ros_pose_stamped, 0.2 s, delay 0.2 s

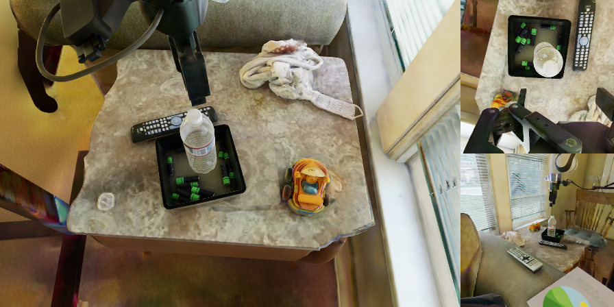R 597 15 284, 2 1 -100, -24 97 0, 88. Camera 638 -285 623, 2 46 -89, 100 -7 -1
pose: {position: {x: 0.5975, y: 0.0150, z: 0.2839}, orientation: {x: -0.121, y: 0.993, z: 0.002, w: 0.009}}
gripper: {position: 0.0880}

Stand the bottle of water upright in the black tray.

pose: {position: {x: 0.5906, y: 0.0129, z: 0.2843}, orientation: {x: -0.121, y: 0.993, z: -0.002, w: -0.004}}
gripper: {position: 0.0882}
